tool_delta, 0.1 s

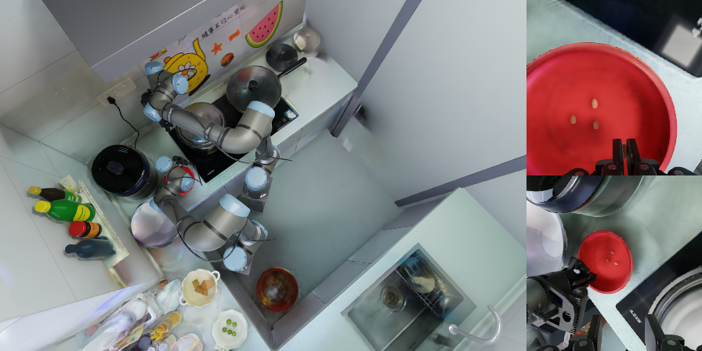R -478 1233 595, -5 88 -47, 10 47 87, 40. L -469 1481 377, 0 100 0, 93 0 -37, 6. Camera 1582, 0 96 27, 100 0 0

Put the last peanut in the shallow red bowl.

R500500500500500500501 L500501504500500500499
